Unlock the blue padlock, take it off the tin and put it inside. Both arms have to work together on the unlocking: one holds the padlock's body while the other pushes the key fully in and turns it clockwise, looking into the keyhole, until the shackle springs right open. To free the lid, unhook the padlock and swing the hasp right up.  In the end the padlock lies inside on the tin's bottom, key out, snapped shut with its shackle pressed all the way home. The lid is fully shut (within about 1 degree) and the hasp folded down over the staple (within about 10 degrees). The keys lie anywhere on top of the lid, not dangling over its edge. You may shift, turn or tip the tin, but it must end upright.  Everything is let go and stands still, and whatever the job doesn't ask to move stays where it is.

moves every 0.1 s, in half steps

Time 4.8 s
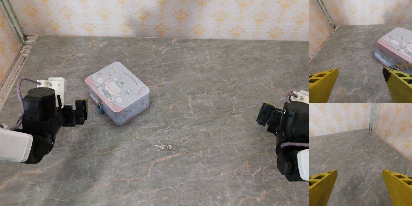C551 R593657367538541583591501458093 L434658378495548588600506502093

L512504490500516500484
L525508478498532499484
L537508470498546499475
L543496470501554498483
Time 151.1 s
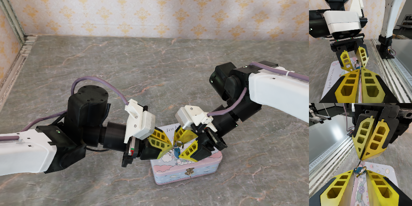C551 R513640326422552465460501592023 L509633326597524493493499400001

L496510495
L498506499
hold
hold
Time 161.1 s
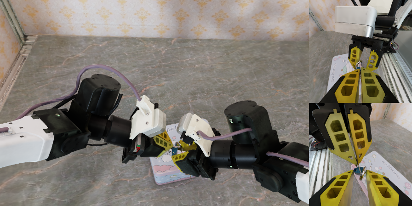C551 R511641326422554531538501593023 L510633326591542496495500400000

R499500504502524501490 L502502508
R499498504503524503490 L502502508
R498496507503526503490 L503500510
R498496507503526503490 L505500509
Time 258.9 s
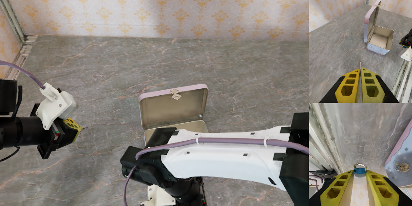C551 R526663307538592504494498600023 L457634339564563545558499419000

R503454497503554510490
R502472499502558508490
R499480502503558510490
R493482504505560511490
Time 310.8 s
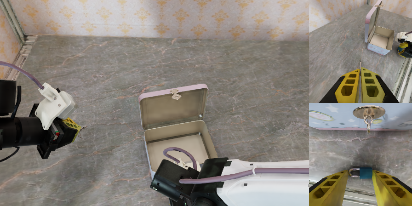C551 R521675306497598520598499520047 L457634339563562546559499419000

hold
hold
hold
hold
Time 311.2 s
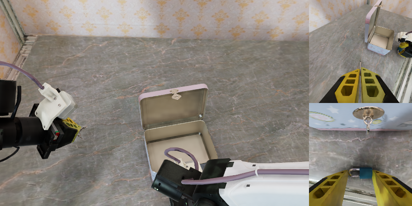C551 R521674306495598521598501520047 L457634339563562546559499419000

hold
R502482499
R502464499
R503440503
R506422506
R512404513
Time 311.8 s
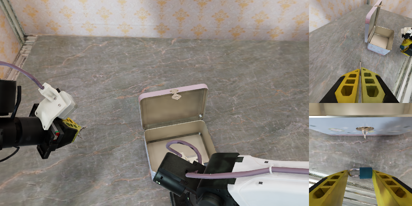C551 R521667307492597522598503520047 L457634339563562546559499419000

R524398516498500494500
R542414529497500490500
R554432540497498489500
R563462550495496489500
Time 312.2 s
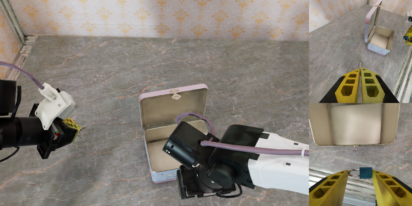C551 R526655315493597523599503516047 L457634339563562546559499419000

R562476554495494491500
R545482545496492495500
R535482548499488498500
R530482550500488500500
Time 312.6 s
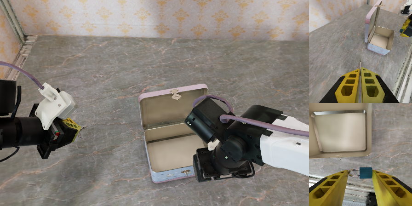C551 R536655323496598521599500516047 L457634339563562546559499419000

R526482553500490500500
R512484538500490500500
R500490535500490500500
R497498532498492501500
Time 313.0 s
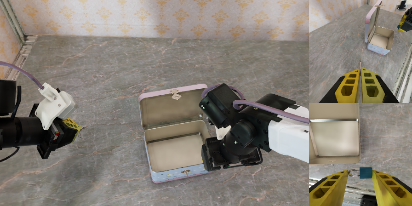C551 R540654328496598520598500518047 L457634339563562546559499419000

R499500538
R497496539
R489492533
R484494530503496503500
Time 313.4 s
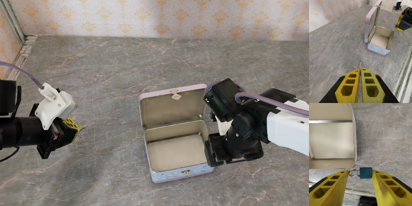C551 R542655331497598519598499518047 L457634339563562546559499419000

R482496531
R483500534
R482500537
R481498535
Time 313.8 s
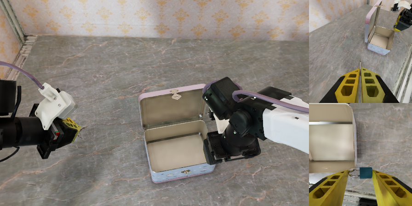C551 R542656333497598518598499519047 L457634339563562546559499419000

R482496531
R485492526
R486492521
R486492521
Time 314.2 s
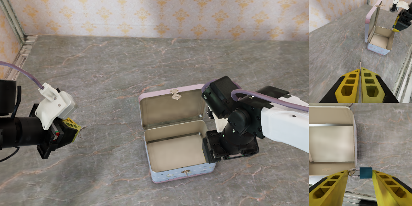C551 R542657334497598519598499519047 L457634339563562546559499419000

R485492519
R485492519
R488492516
R492496509
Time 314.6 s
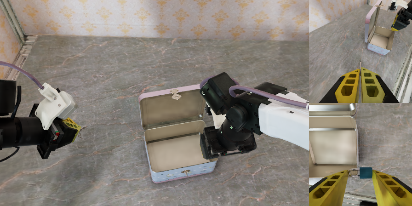C551 R540656336496598520598500519047 L457634339563562546559499419000

R497498503
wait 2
R500504500
R500508500
R502510501
R502512501
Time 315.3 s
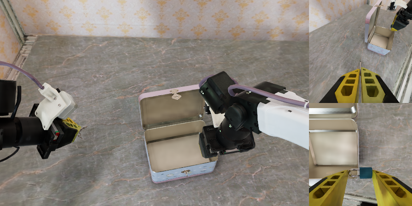C551 R539656337495598521598501519047 L457634339563562546559499419000

R504514499
R505516496
R508518493
R510520491
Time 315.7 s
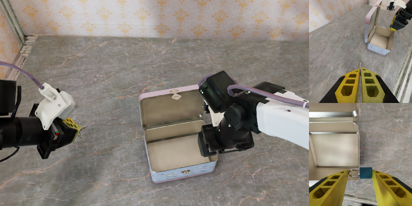C551 R539656338494597522598501520047 L457634339563562546559499419000

R511522488
R512524484
R514526483494500495500
R514526483494500495500
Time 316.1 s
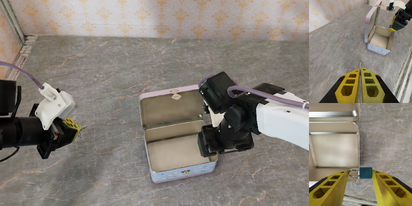C551 R539657338494597522598501520047 L457634339563562546559499419000

R512526484
R512526484
R513526481
R513526481
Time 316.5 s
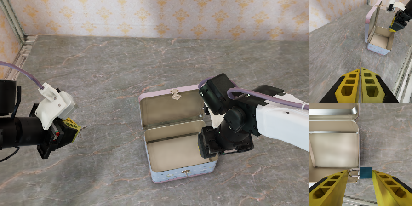C551 R539658338494597522598501520047 L457634339563562546559499419000

R513526481
R511526482
R513528481
R500500500500500500500
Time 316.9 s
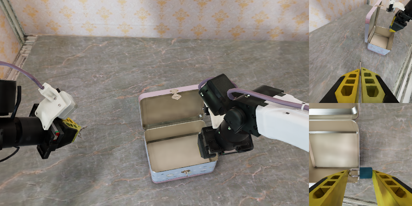C551 R539658338494597522598501520047 L457634339563562546559499419000

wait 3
R503500497
R507498496497500497500
R509498495496500495500
R510498493494500495500
R512504490494500495500
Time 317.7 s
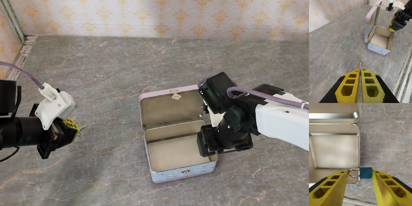C551 R538657339494597523598501520047 L457634339563562546559499419000

R513508488493502496500
R514512483493502496500
R515514481493502496500
R514516479494502495500
R518520476493502496500
R518524471492500494500
R520524471493500496500
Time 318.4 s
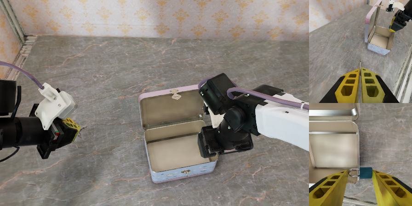C551 R539658338494597522598501520047 L457634339563562546559499419000

R520524471494502495500
R522528468494502495500
R521530466492502494500
R524534463490502495500
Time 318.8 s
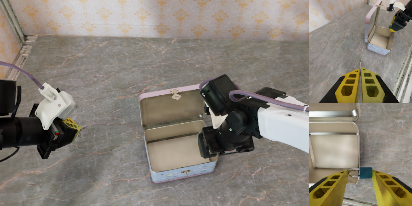C551 R539658338493597524598502520047 L457634339563562546559499419000

R526538461489502493500
R527540458489502493500
R526544456487502491500
R528548454484502490500
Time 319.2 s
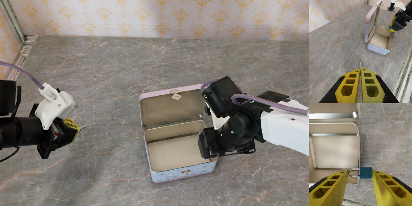C551 R539658338492596527598503520047 L457634339563562546559499419000

R529550451484502490500
R532552448482502489500
R532550448484502490500
R529544451484502490500
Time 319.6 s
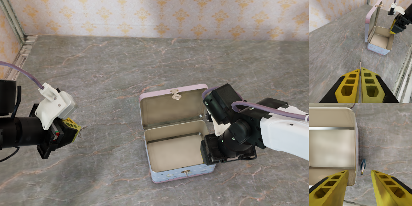C551 R541662335493597524598502520045 L457634339563562546559499419000

R522530464489502493500
R518520471492502494500
R518518471492502494500
R518518471492502494500
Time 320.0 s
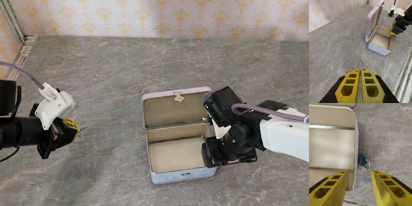C551 R541663334494597523598502520045 L457634339563562546559499419000

R518518471492502494500
R516514476493500496500
R510506486
R506498492
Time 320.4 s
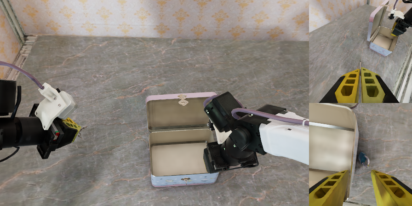C551 R543666332495598521598501520045 L457634339563562546559499419000

R505496494
R505498494
R503498497
hold
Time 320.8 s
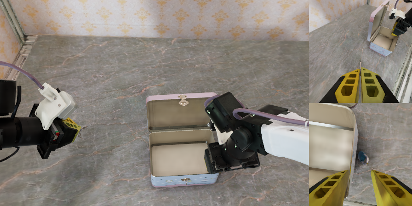C551 R543665331495598520598500520045 L457634339563562546559499419000

hold
hold
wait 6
R492494500502508499490
R485490498502514499490
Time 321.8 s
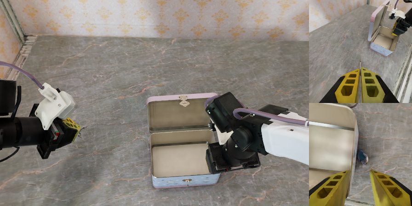C551 R543665331496598519598500519038 L457634339563562546559499419000

R479484500502520499487
R474478504504526499491
R478478511506524498487
R482482516506522498491
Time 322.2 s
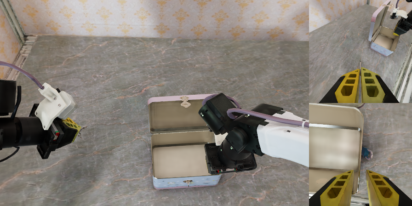C551 R541663329497598518599501512021 L457634339563562546559499419000

R491488517506516498484
R491492517506512498488
R493494517506510498495
R491494517506508498500
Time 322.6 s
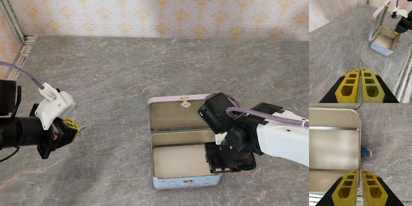C551 R541663329497598518600501509004 L457634339563562546559499419000

R491494517508506498500
R491494517508506498500
R493496517506504498495
R495498512504504499495
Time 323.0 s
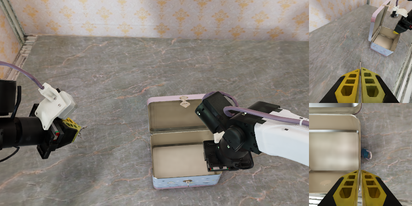C551 R540662330499598520600500507002 L457634339563562546559499419000

R497500509
R498500507
R498500507
R500500506
hold
R497500503
R491500505
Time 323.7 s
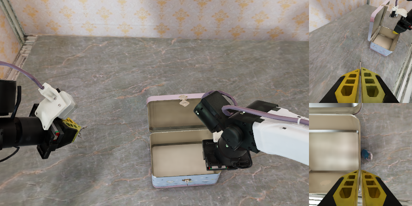C551 R539662330499598520600500506002 L457634339563562546559499419000

R483500505
R479500506
R476500511
R476500518
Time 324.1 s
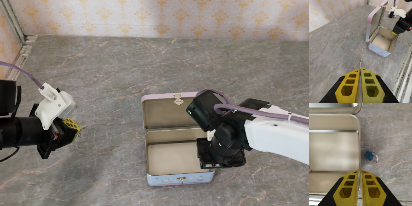C551 R536662332499598521600499506002 L457634339563562546559499419000

R475502528500498500498
R478502536500496500498
R481502539
R484502536500494500498
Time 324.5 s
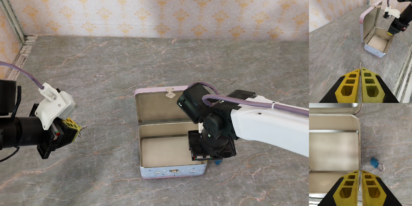C551 R532662337499598521600499506002 L457634339563562546559499419000

R488502529500492500498
R496502520500492500498
R499502517500494500498
R499502519500494500498
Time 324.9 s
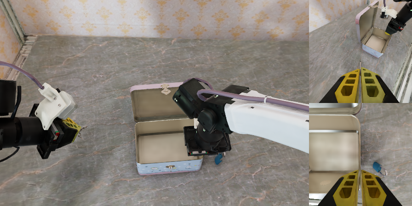C551 R530662340499598521600499508002 L457634339563562546559499419000

R496502522500494500498
R496502522500494500498
R498502521500494500498
R499502519
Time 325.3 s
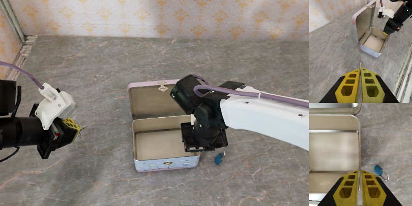C551 R528662343498598521600500509002 L457634339563562546559499419000

R502500514
R505502509
R506500506
R506502506
R506502505
R506502505
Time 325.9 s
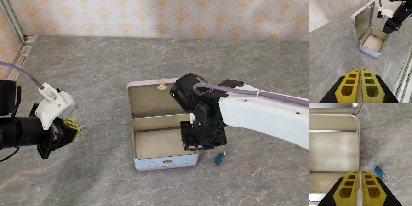C551 R528662343498598521600500509002 L457634339563562546559499419000

R506502505
R505500503
R502500501
hold
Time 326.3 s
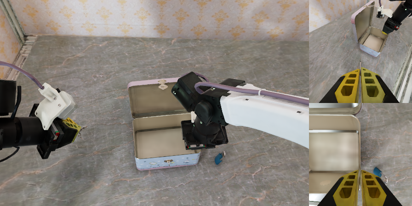C551 R528662344498598521599500510002 L457634339563562546559499419000

hold
hold
R500502500500500500514
R499502498500500500510
R499502498500500500506
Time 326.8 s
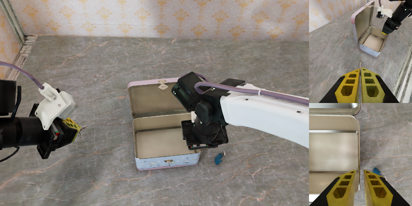C551 R529662344499598521599499511012 L457634339563562546559499419000

hold
hold
R497500497
R497500497
R497500497498500501511
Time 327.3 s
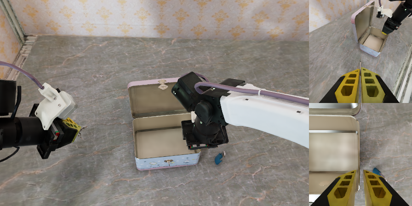C551 R529662344499598521599499511014 L457634339563562546559499419000

R497498497498500501511
R497482497498500501509
R497468497
R505454496
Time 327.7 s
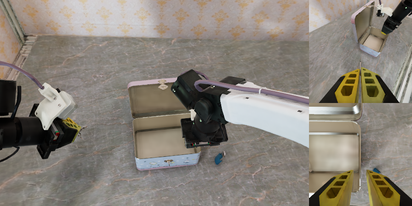C551 R528660345498597522599499511025 L457634339563562546559499419000

R515446487496502501500
R538456474489508499500
R557458466485514500500
R562470462480520502500
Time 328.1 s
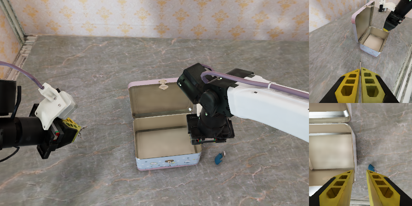C551 R533657344501598519600498506025 L457634339563562546559499419000

R556480458476520503500
R542490458476516503500
R531496459478516504505
R524498461478516504505
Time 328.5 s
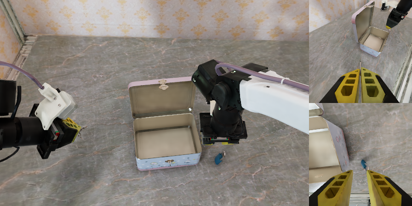C551 R540657342502599510600499499028 L457634339563562546559499419000

R521502464480516504500
R519504465480516502500
R515508466482512501500
R512514469484510501500
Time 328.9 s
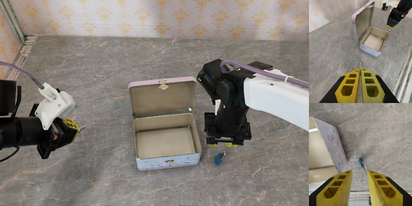C551 R542657341501600507600499494029 L457634339563562546559499419000

R510520470484510501500
R510522470484508501500
R510522470485508500500
R508518472487506500500
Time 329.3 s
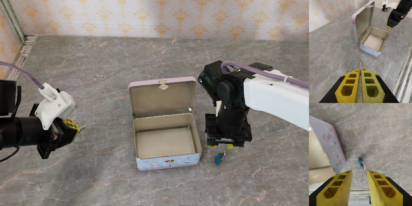C551 R542658340501600505600499493029 L457634339563562546559499419000

R507512475488506502500
R506510477490506501500
R506510477490506501500
R506510477490506501500
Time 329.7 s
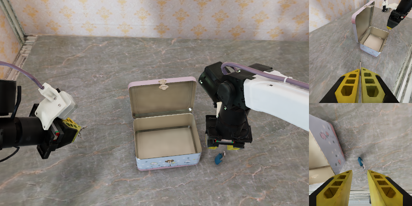C551 R542659340501600503600499492029 L457634339563562546559499419000

R505508482492504500500
R504504486494502500500
R503502489
R503502491
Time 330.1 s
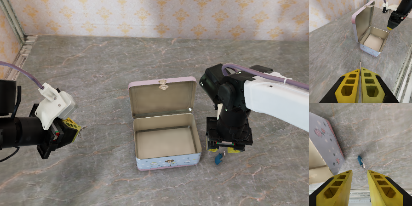C551 R543660338500600501600500490029 L457634339563562546559499419000

R504500493
R503500495
hold
hold
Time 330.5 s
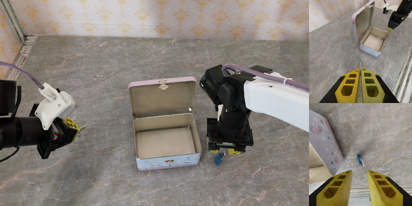C551 R543660338501600500600499490029 L457634339563562546559499419000

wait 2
R502500501499500511500
R507502502500500521500
R507500504500500529500
R499494511507496536500
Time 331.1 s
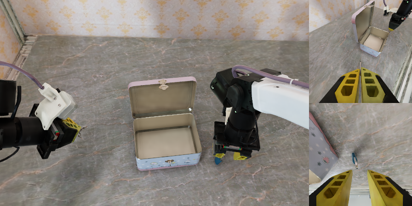C551 R547663335495600493599504485029 L457634339563562546559499419000

R489484520515492542500
R487482525517490543500
R483486526518490538500
R479490527518490532500
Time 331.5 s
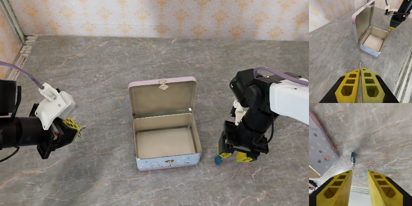C551 R548664335479598493597519483029 L457634339563562546559499419000

R474496525518490524500
R474500525518490518500
R475504527518492511500
R477508526517492509500
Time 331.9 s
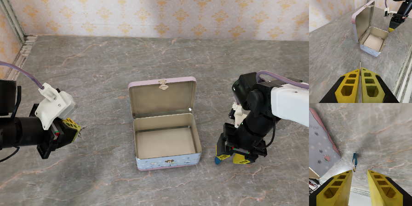C551 R547666335474596494596525484029 L457634339563562546559499419000

R477512526517492507500
R476516524515494508500
R478512523512494507500
R477514522512494507500
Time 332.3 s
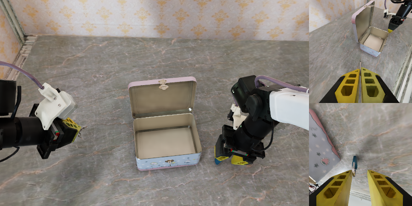C551 R546668335473596496596526485029 L457634339563562546559499419000

R477516522510494505500
R476516518510494505500
R476516518510494505500
R478518517510496505500
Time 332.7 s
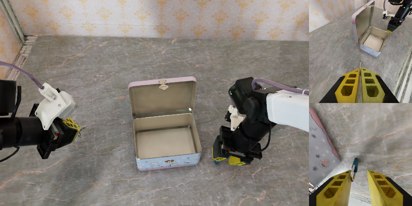C551 R545669336472596497595527487029 L457634339563562546559499419000

R480522517507496504500
R483522513507498502500
R487520512504498501500
R490512514506498500500
